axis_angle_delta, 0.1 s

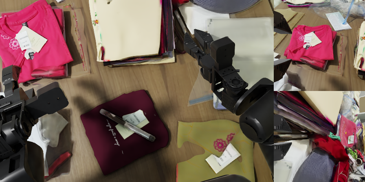R 473 -217 39, 85 9 -52, 11 -99 1, 24. L 429 270 165, 66 10 -74, -74 -11 -67, 59. Camera 190 39 860, 20 -5 -98, -27 -96 0

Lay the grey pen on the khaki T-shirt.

right position: 0.3 0.2 -1.2; rotation: -0.43 0.59 0.69 0.3; gripper: 2.2
left position: 0.0 0.0 0.0; gripper: 6.0
